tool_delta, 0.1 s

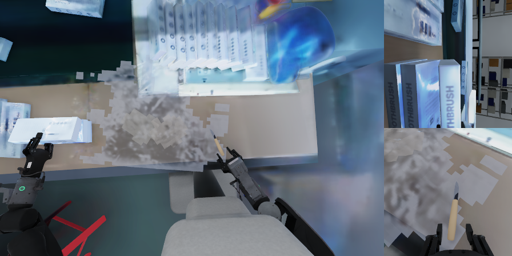R 132 670 -88, -38 71 60, 85 0 53, 39. L -527 598 -23, -3 38 92, -2 -92 38, 29. Camera 701, 0 100 2, 100 0 0

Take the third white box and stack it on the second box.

R508498511499498503497 L500496503500500500512
